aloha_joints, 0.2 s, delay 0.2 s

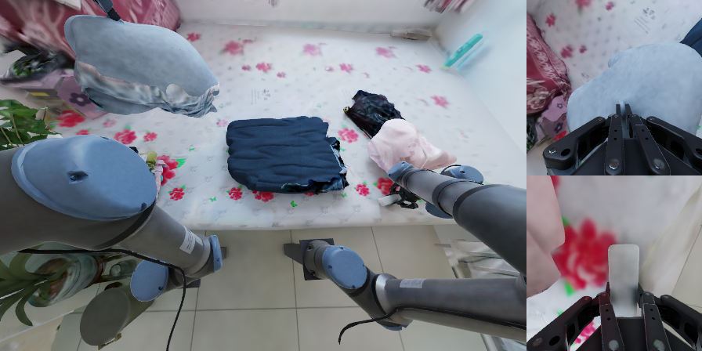R joints -134 -106 -121 -43 90 31, 255 -735 23, 0 0 -100, -97 -24 0, 38. L joints -73 -108 -43 -98 85 58, 675 354 557, 37 2 -93, -62 -74 -27, 9. Camera 91 -26 761, 40 -5 -92, -5 -100 3
[-1.266, -1.881, -0.743, -1.713, 1.482, 1.007, 0.10, -2.338, -1.847, -2.117, -0.748, 1.570, 0.543, 0.43]

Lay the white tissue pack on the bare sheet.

[-1.266, -1.881, -0.743, -1.713, 1.482, 1.007, 0.00, -2.337, -1.864, -2.127, -0.720, 1.570, 0.543, 0.90]
